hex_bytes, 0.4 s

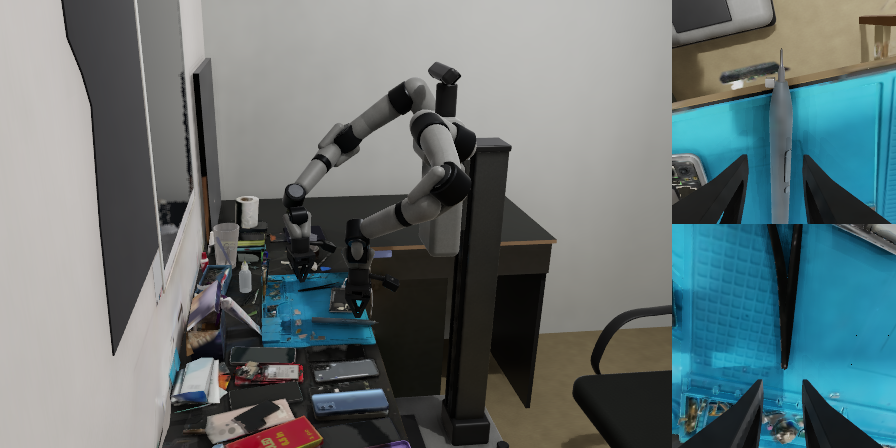R -108 824 1783, -1 100 0, 35 1 -94, 24. L 61 831 1574, 0 100 -1, -11 -1 -99, 34. Camera 872, 0 34 94, 100 0 0

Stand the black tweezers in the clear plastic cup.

8037E583280D818810B818008008008008008009B7
